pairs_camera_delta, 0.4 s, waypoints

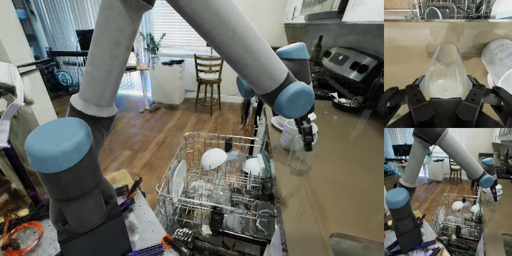R 368 43 605, 35 86 36, 27 -46 84, 68. Camera 435, 1 -87 -49

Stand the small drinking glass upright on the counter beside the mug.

position x=+0 y=+2 z=+0 rotation rx=+0.0 ry=-0.1 rz=+0.1 grip=-34
